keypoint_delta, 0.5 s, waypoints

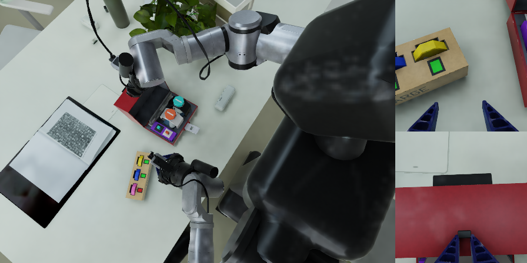R -226 737 384, -38 90 23, 52 0 85, 14. L -155 862 113, -63 68 38, 52 0 86, 49. Camera 918, 0 96 27, 100 0 0

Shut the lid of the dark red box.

R569497458490488523475488500 L500500500498500496502500504
